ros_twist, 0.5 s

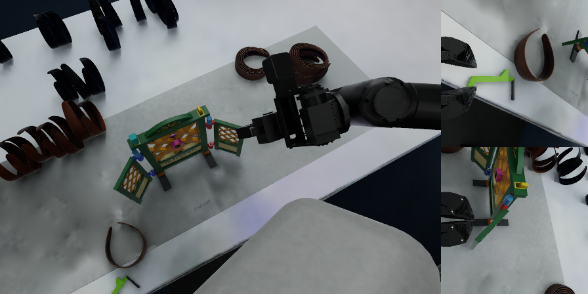R 402 -154 265, 46 26 -85, 2 -96 -28, 0. L 186 391 41, 34 -62 -70, -88 -48 0, 29. Camera 165 21 872, 34 -17 -93, -44 -90 0

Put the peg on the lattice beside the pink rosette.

right_twist: {linear: {x: 0.000, y: 0.000, z: 0.000}, angular: {x: 0.00, y: 0.00, z: 0.00}}
right_gripper: {position: 0.000}
left_twist: {linear: {x: 0.013, y: -0.038, z: -0.017}, angular: {x: 0.00, y: 0.00, z: 0.00}}
left_gripper: {position: 0.029}
